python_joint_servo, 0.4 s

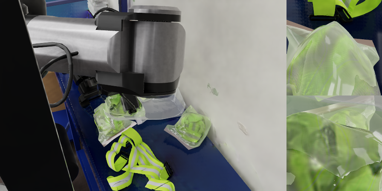R joints -92 -71 98 -133 99 -45 -94, 247 -71 170, 0 34 -94, -100 2 1, 64. L joints 4 30 -30 -102 -96 -48 -6, 220 -8 35, 15 -87 -47, -99 -17 0, 62. Camera 37 -740 789, 31 68 -66, 91 -41 0
right.servo_j([-1.598, -1.232, 1.715, -2.324, 1.735, -0.791, -1.637])
right.gripper.move(0.064)
left.servo_j([0.073, 0.523, -0.530, -1.787, -1.677, -0.832, -0.103])
left.gripper.move(0.062)

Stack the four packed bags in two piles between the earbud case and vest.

right.servo_j([-1.619, -1.216, 1.706, -2.398, 1.753, -0.821, -1.661])
right.gripper.move(0.024)
left.gripper.move(0.022)
